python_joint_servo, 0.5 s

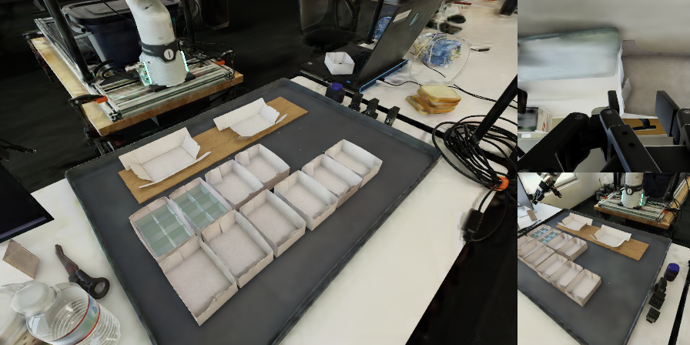R joints -72 40 10 -105 102 151 -137, 384 -624 72, 73 -31 -62, 38 93 -1, 38. Camera 919 -362 469, -52 47 -72, 66 75 1
arm.servo_j([-1.257, 0.690, 0.168, -1.829, 1.779, 2.629, -2.387])
arm.gripper.move(0.038)

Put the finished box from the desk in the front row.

arm.servo_j([-1.274, 0.730, 0.165, -1.792, 1.776, 2.592, -2.397])
